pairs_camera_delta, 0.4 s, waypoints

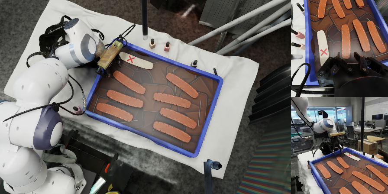R -147 -126 1226, 41 47 78, -56 81 -19, 62. Camera 1272, 0 -22 -97

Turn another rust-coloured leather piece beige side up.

position x=-1 y=+5 z=+29 rotation rx=+0.6 ry=+0.2 rz=-0.3 grip=-1
